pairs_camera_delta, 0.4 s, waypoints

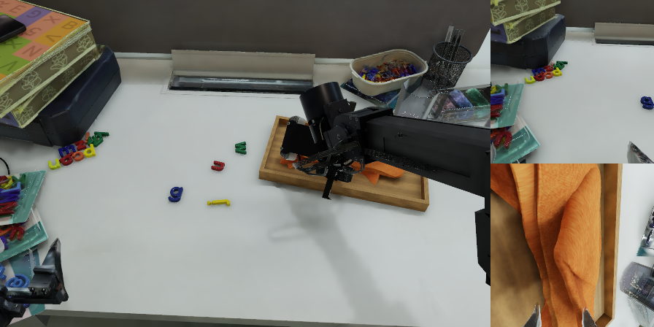R 181 -18 751, 26 3 96, 27 -96 -4, 27. L -305 116 549, 2 -61 79, 100 0 -3, 88. Camera 617, 0 -67 -74

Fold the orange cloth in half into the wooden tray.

R: position x=-10 y=-23 z=-57 rotation rx=-2.7 ry=-9.3 rz=-2.0 grip=+44 | L: position x=+0 y=+0 z=+0
